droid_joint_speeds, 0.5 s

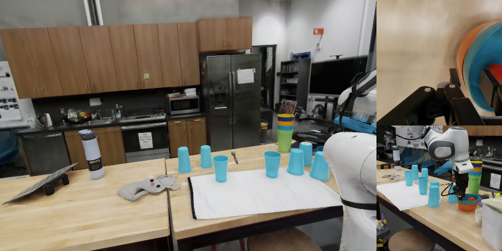R joints 76 -35 -127 -111 -19 138 36, 400 -502 92, 23 6 -97, 96 17 24, 29. Camera -204 439 494, 94 -24 -25, -27 -96 -9

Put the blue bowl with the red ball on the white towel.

[0.03, -0.04, -0.03, 0.00, -0.03, 0.04, 0.02, 1.00]
